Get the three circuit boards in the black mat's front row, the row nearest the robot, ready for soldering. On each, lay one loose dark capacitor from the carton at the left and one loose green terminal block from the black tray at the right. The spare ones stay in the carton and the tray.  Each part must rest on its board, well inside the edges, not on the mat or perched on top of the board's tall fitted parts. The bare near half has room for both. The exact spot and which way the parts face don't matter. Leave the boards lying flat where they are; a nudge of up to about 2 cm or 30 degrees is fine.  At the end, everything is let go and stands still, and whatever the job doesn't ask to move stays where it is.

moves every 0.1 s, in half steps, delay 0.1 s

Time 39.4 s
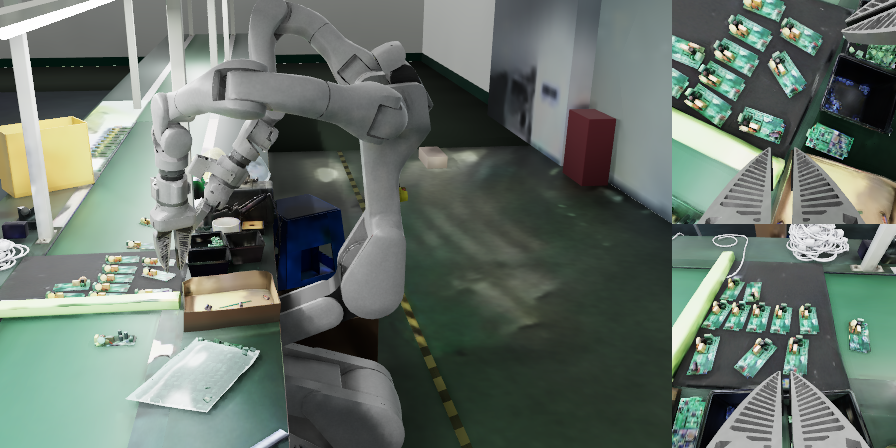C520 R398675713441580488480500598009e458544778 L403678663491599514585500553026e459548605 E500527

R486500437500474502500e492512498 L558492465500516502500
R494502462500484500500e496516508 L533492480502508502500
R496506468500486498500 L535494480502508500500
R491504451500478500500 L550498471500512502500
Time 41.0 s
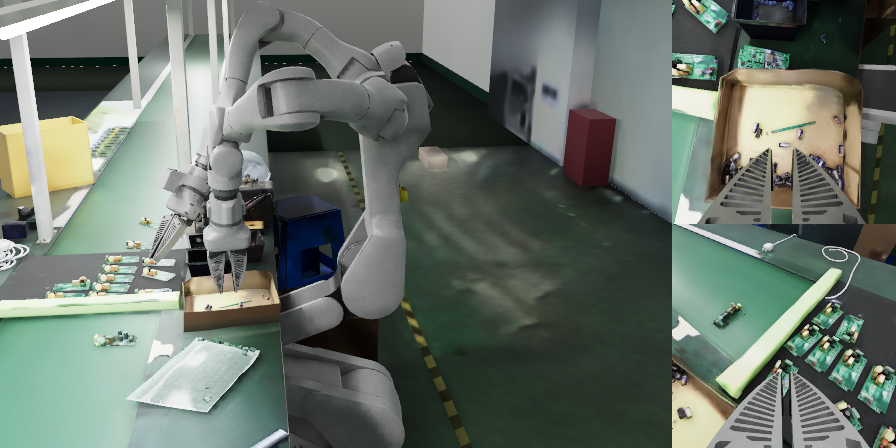C520 R388674672456578457430500571009e450549767 L437684644495599516596501528026e480548578 E500527

R503556486 L502534504
R506554492 L498522502
R502542496 L498516500
R502534500 L498508500
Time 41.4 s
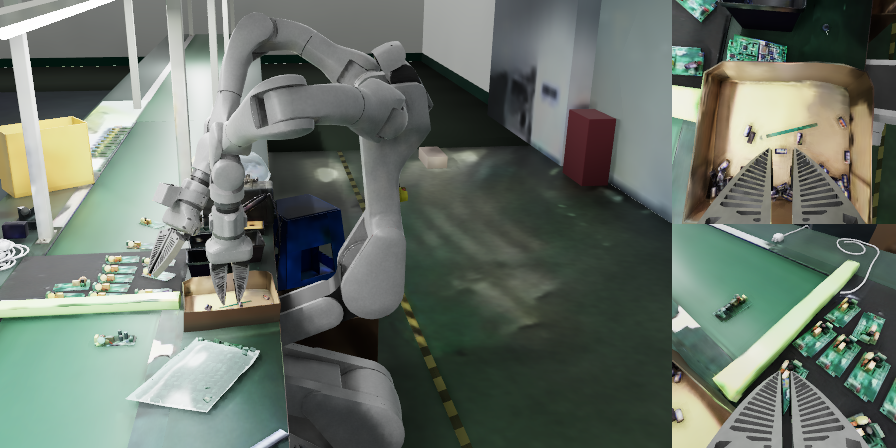C520 R388683669458579455427500569009e447555763 L438690645495599516596500528026e477552579 E500527

R500528502 L496504500
R502524502 L496502500
R502522504 L496500500
R502516504 L496500500
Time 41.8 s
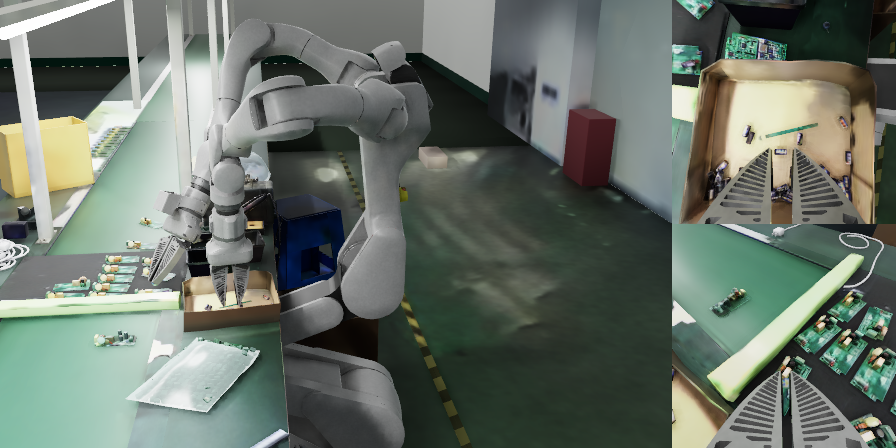C520 R388687668458579455427500569009e446559762 L438691645495599516596500528026e476552579 E500527

R500516504
R500516504
R500518504
R500514502
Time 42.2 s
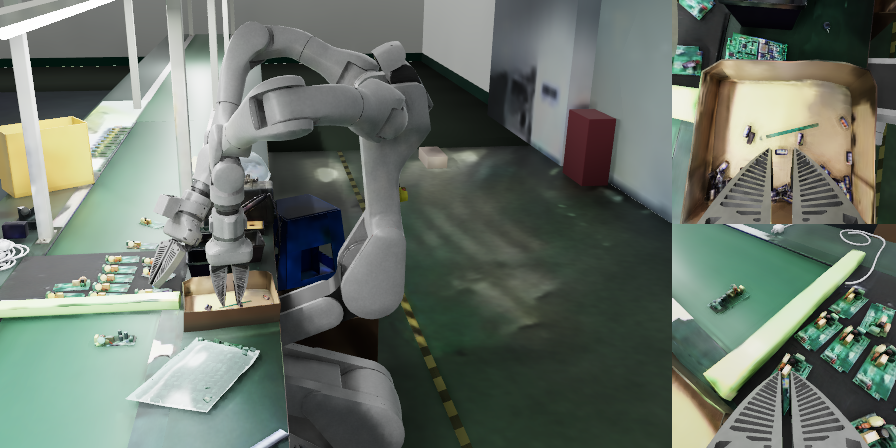C520 R388689669458579455427500569009e445560762 L438691645495599516596500527026e476552579 E500527

R502512502
R502508504500498500514
R500506504500498500507
R500504502
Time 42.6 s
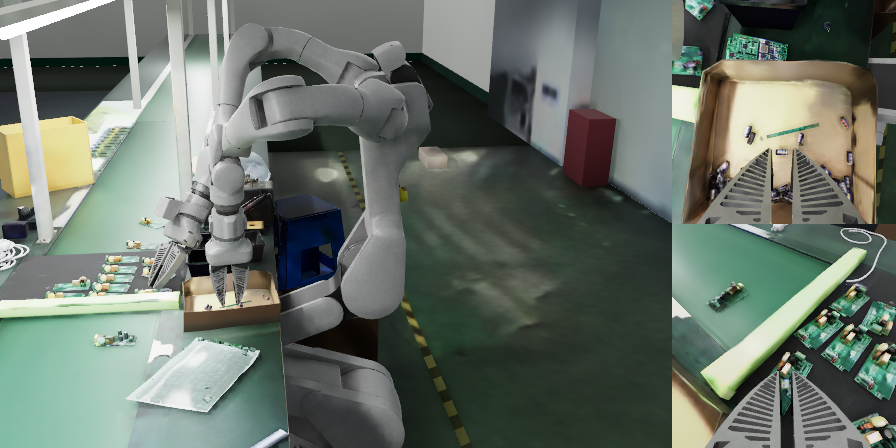C520 R388690669458579455427500568015e445561762 L438691645495599516596501527026e476552579 E500527

R502504500
R504504500
R502504502
hold
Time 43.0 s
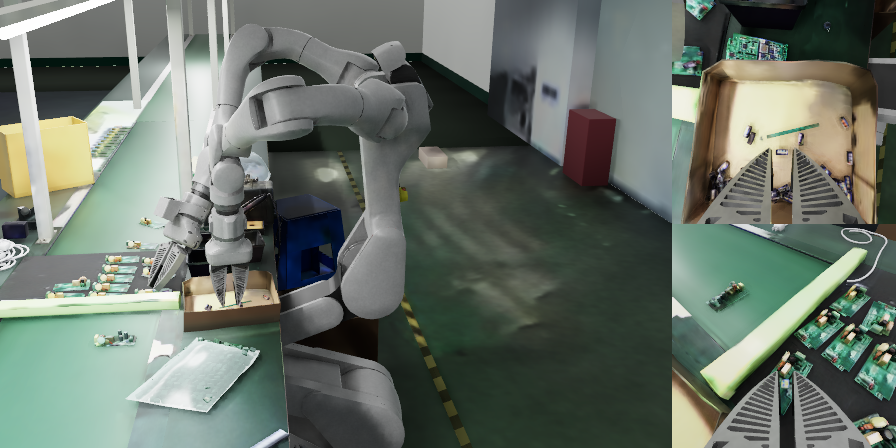C520 R388691669458579455427500568016e445561762 L438691645495599516596501527026e476552579 E500527

hold
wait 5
R500484500
R500470500
R500436502
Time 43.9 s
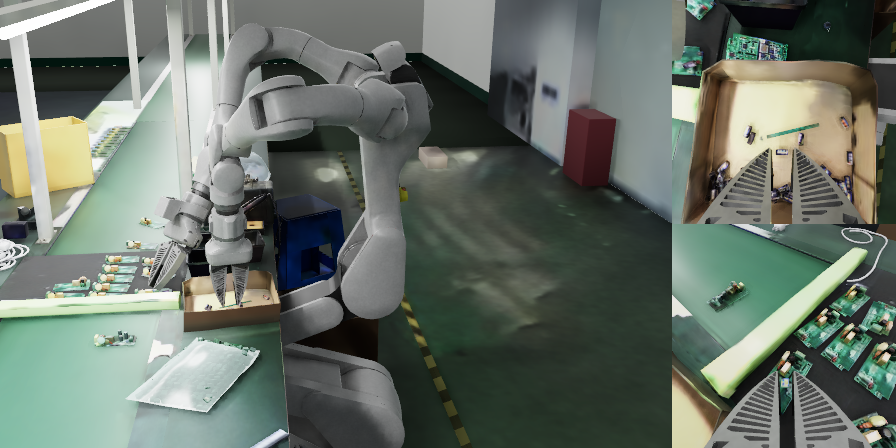C520 R388690669458579455427500568016e445560763 L438691645495599516596501527026e476552579 E500527

R500408502
R503420522500512496500
R508446541502522492500
R516476559505528486500
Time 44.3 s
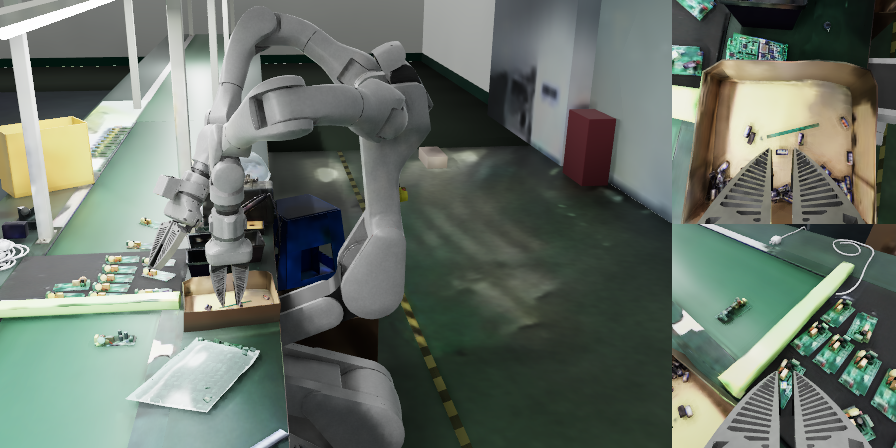C520 R389677672458580457430502571016e450551766 L438691645495599516596501527026e476552579 E500527

R518488565507532484500
R520496569507536484500
R522496569505534484500e516494531
R515496543503520490500e511500525
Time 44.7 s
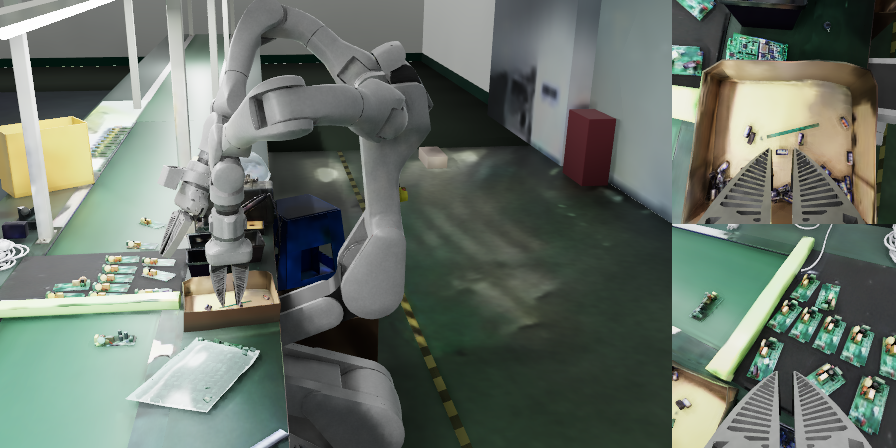C520 R393675686459586470449505586016e453546770 L438691645495599516596501527026e476552579 E500527

R515496543503522490500
R520498559505530486500
R514498541505520490500
R513498543505520490500
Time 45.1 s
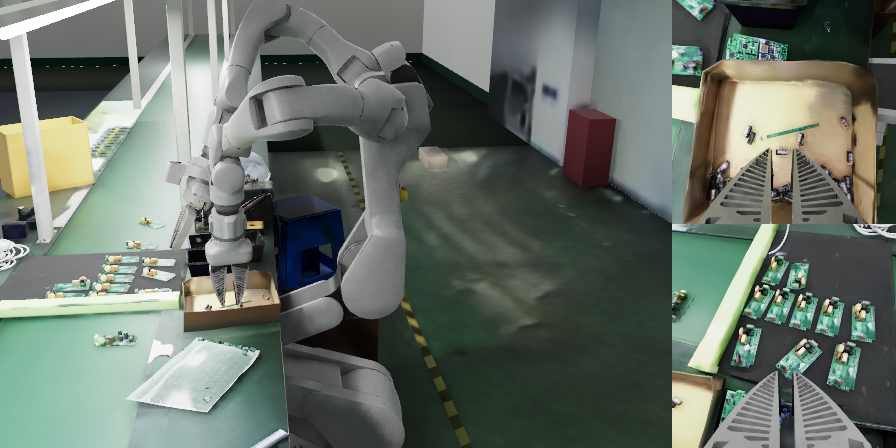C520 R396676696462590479465507593016e455546775 L438691645495599516596501527026e476552579 E500527

R522500561505530486500e512512533
R515496545503520490500e510520535
R520500541503522488500
R524504560505530484500
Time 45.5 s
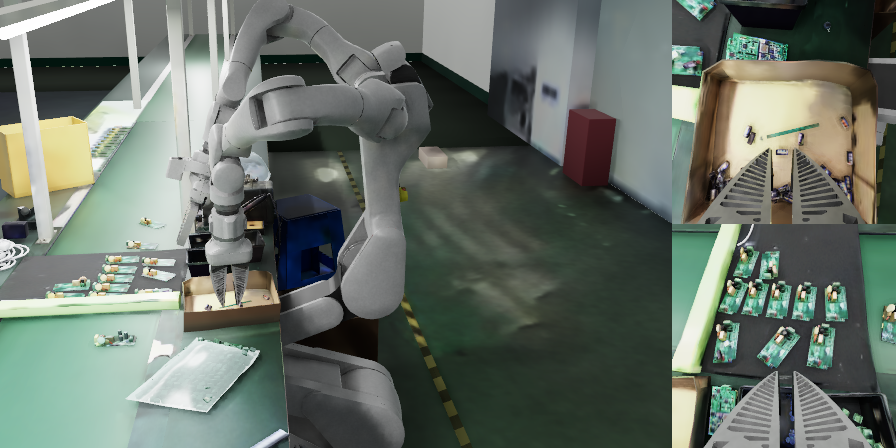C520 R399675705466593487480506598016e457548780 L438691645495599516596501527026e476552579 E500527

R516500541503520490500e508526531
R513496545503520490500e510532537
R524504562505530484500
R518502541503522488500
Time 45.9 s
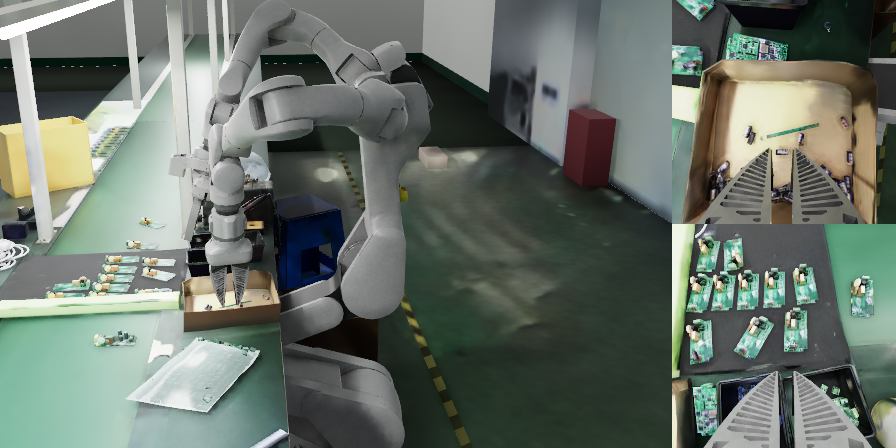C520 R402676716472596495498504600016e459552785 L438691645495599516596501527026e476552579 E500527

R514500539503522490500e507520520
R521502555505530484500e510540533
R521514551503528484500
R518524541503522488500
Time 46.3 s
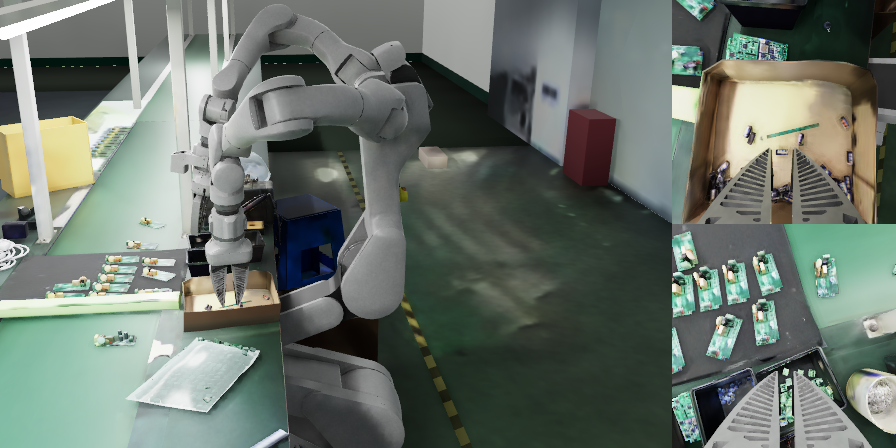C520 R405676726480598503516501599016e460556790 L438691645495599516596501527026e476552579 E500527

R513536525500512492500
R505540512500506496500
R500536506
R500528504
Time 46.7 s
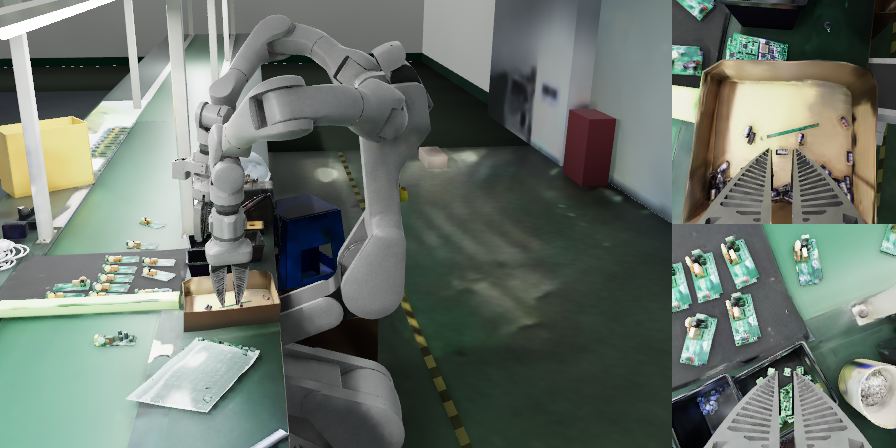C520 R406683730484599505524499597016e460563792 L438691645495599516596501527026e476552579 E500527

R500520504
R500516502
R500516500
R500516500
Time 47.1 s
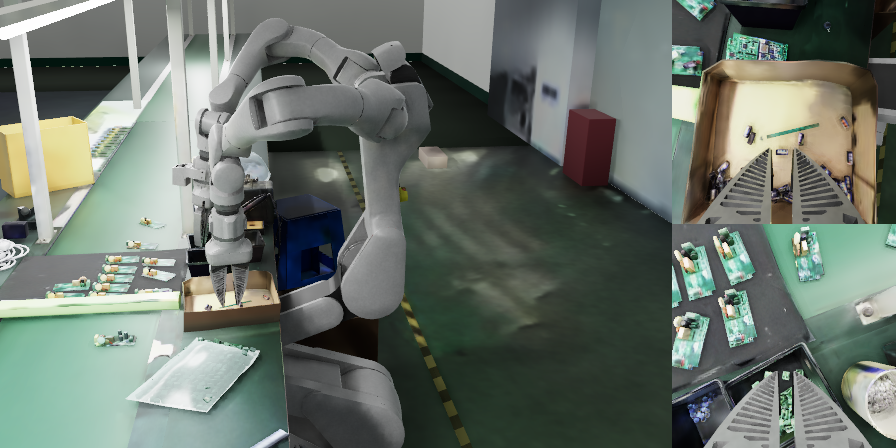C520 R406687731484599505524499597016e460565792 L438691645495599516596501527026e476552579 E500527

R498514500
R498514500
R498512500
R500506500
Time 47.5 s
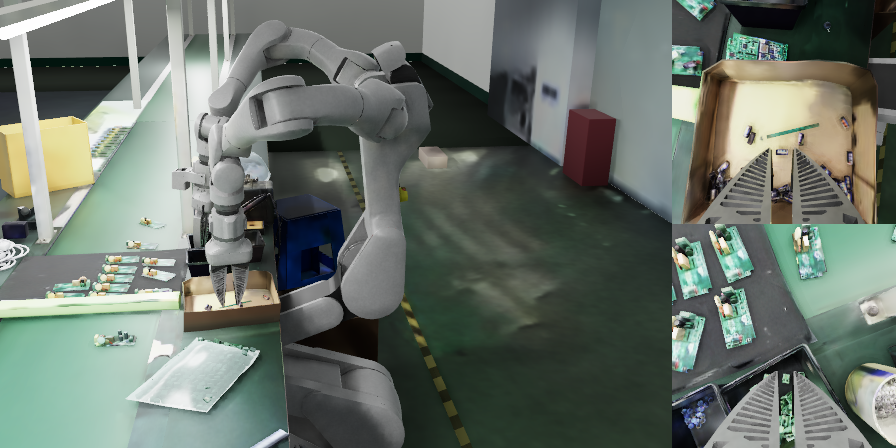C520 R405689731484599505524499597016e459566791 L438691645495599516596501527026e476552579 E500527

hold
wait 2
R500506500498500500500 L500506500
R500512502498502498500 L500512502
R500516502 L500516502
